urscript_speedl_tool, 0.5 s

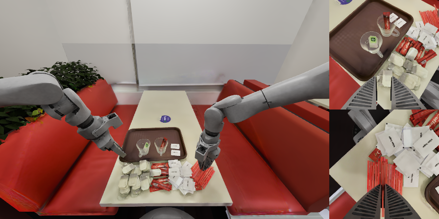R 204 580 396, 1 100 0, -75 1 66, 5. L -209 481 410, 28 93 24, 64 0 -76, 33. Base. Camera 637, 0 50 87, 100 -1 0

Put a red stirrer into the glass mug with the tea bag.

speedl(in_tool([0.000, 0.001, -0.020, 0.00, 0.00, 0.00]), a=5) # right
rq_move(249) # right
speedl(in_tool([0.000, 0.000, 0.000, 0.00, 0.00, 0.00]), a=5) # left
rq_move(185) # left
set_base([0.000, 0.000, 0.000])
